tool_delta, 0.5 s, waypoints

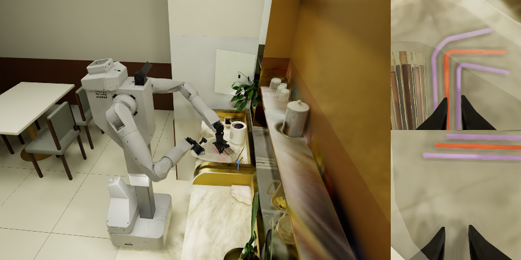R 63 1339 1625, 56 76 35, 53 0 -85, 25. L 204 1303 1588, 12 97 -19, -87 1 -50, 15. Base. Camera 1355, 0 56 83, 100 0 0

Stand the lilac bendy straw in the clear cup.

R498499501499498500500 L495504513499499500501 B500500500
